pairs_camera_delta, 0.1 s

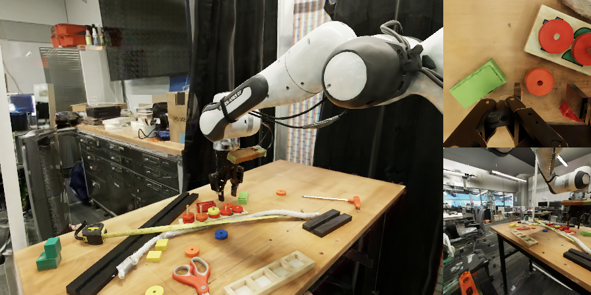R 21 167 900, 4 98 21, -75 17 -64, 50. Camera 407, -3 -97 -22

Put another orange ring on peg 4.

position x=+0 y=+15 z=+4 rotation rx=+0.3 ry=-0.3 rz=+0.4 grip=+1
